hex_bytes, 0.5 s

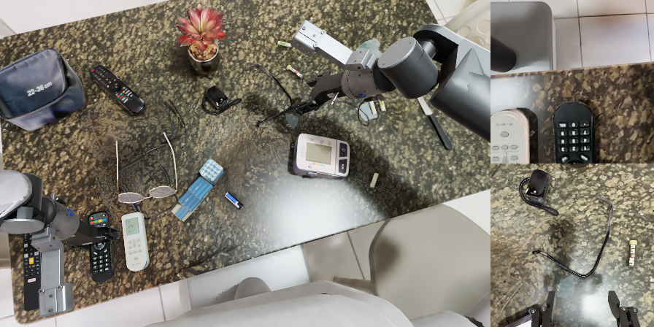R 138 637 342, -42 86 27, 55 0 84, 62. L -326 728 23, 3 98 -17, -98 0 -21, 62. Camera 748, 0 96 27, 100 0 0

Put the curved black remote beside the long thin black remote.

8008008008008008001FF7A27E060C8187D57B21F8
